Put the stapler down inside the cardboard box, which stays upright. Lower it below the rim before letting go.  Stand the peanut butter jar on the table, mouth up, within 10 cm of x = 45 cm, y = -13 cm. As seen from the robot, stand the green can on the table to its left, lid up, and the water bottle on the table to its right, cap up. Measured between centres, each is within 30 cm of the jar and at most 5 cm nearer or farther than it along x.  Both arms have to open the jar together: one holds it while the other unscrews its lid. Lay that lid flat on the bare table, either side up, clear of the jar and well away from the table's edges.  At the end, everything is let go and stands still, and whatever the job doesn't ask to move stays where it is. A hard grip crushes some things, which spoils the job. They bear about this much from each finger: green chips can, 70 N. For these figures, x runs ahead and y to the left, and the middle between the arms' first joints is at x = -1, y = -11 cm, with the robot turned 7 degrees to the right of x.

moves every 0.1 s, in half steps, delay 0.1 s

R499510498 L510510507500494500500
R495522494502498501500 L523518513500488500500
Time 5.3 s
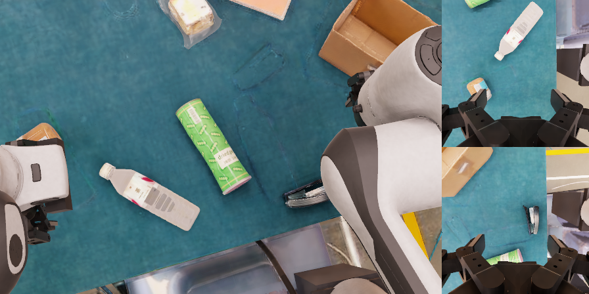C580 R557695293501600499520499402085e580609178 L435692268502600500519500402085e458610151

R493540488 L544536526500478500500
R489560482 L564554536500472500500
R486570477502496501500 L572568538498470499500
R483576474500494500500 L576576540496468499500
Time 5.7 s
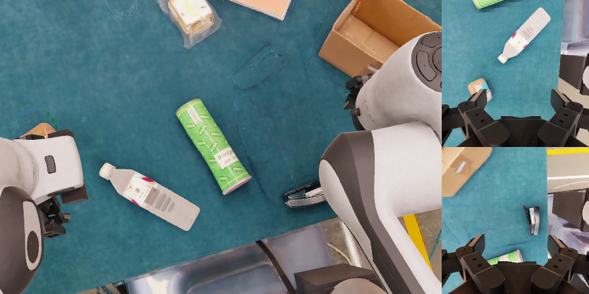C580 R557699293501600499520499402085e581609178 L440694271501600502528502404085e458609153

R481576473500494500500 L577578542497466497500
R478576475500494500500 L577576544497464497500
R483558480 L559560532497472497500
R480560482496496499500 L559560532497472497500
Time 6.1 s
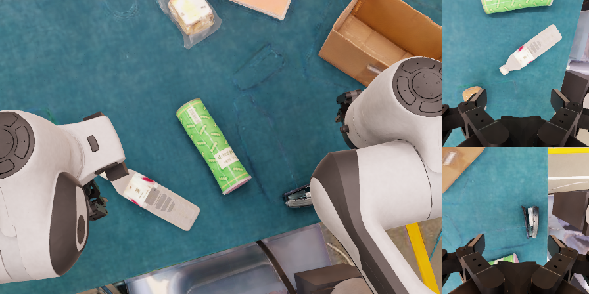C580 R556708290501600500522499403085e581609178 L450703277501600502543502410085e459606160

R480564482494496500500 L563562534499470498500
R479572481494496500500 L573566541499464498500
R479564485494496500500 L562556531497472497500
R479568481492496500500 L565558532497472497500
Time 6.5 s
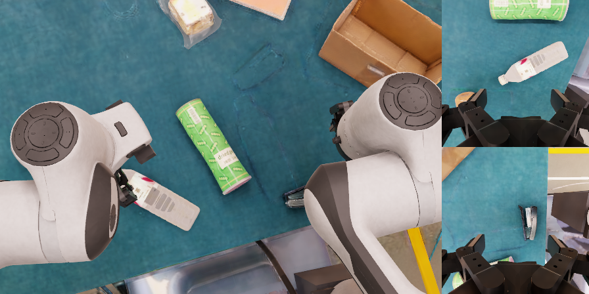C580 R555715287502600499524498403085e581608180 L458710281500600503556502417085e460604168

R477570480490496499500 L566558539497470495500
R475574478490496499500 L574562545497466495500
R477564480492498500500 L564552538497474495500
R478572475490498499500 L566556539495470494500
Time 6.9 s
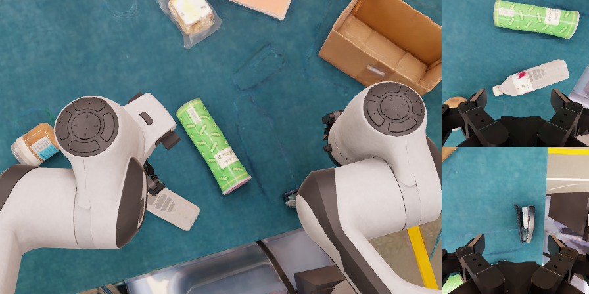C580 R554723285503600496527495404085e580607184 L466717285499600503567503426085e460602176

R478580470489498501500 L567558541495464494500
R478576470489498501500 L561554539497464495500
R476586463489498501500 L554552535497460497500
R476594461490498499500 L545546530496456499500
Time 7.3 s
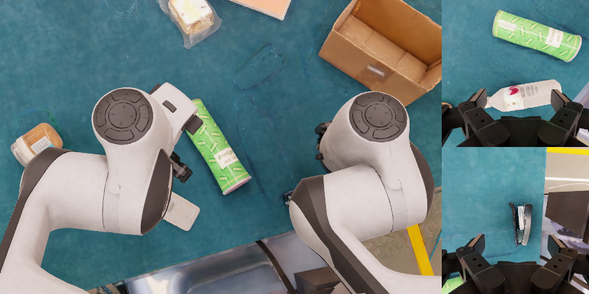C580 R552731281504600492528492405085e579604190 L475724289501600503578501437085e460602186

R477580466492498500500 L528536525496464499500
R477588464492498500500 L525532522498462499500
R478592462494498500500 L523530521498458501500
R480576469 L516526517499466502500
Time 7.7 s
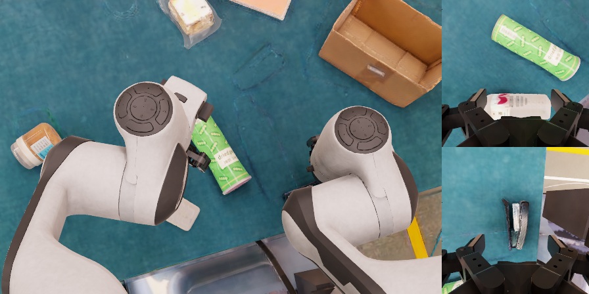C580 R551741277505599490531489406085e576602198 L481728292502600502589500454085e459602193

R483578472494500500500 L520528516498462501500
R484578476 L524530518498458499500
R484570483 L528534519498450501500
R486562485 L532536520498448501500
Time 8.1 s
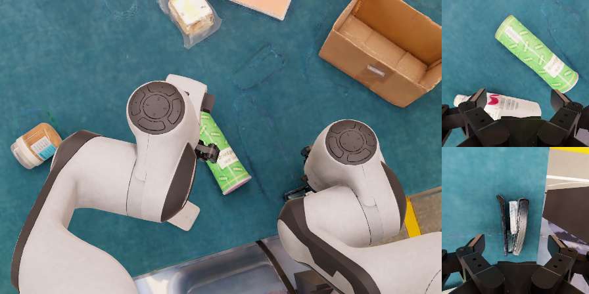C580 R550750275505599490533489406085e573601208 L484730293501600502596500473085e459602196

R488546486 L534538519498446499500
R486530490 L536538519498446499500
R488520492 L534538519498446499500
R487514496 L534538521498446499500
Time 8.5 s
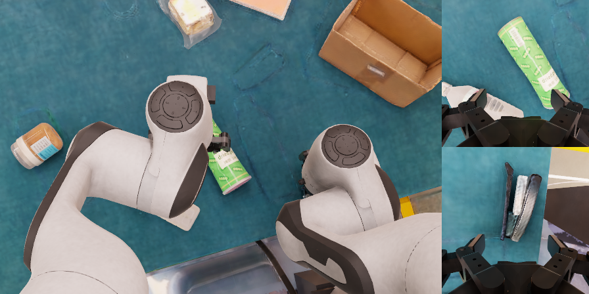C580 R550755274505599488533487406085e571601216 L488733294499600502600501500085e459603201

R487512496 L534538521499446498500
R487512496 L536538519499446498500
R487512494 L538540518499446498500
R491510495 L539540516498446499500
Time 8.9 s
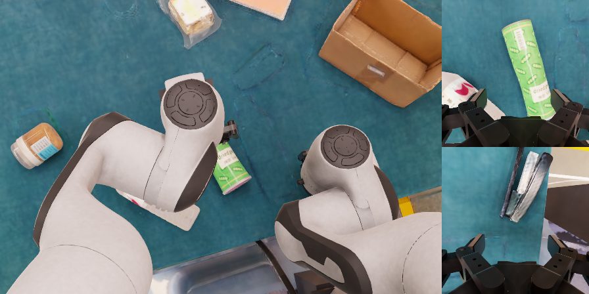C580 R549756273505599488532487406085e570601217 L492737296499600502596500528085e458604207

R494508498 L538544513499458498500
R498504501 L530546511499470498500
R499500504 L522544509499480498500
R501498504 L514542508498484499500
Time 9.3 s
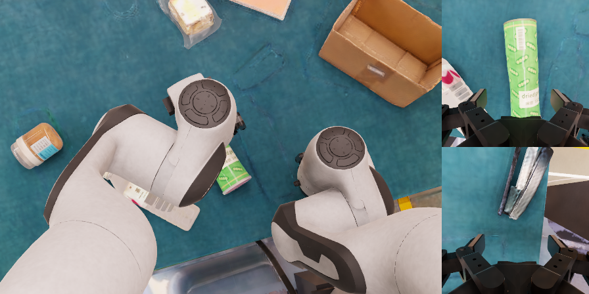C580 R548757273505599487531486406085e569601219 L496741297499600502588500547085e457605213

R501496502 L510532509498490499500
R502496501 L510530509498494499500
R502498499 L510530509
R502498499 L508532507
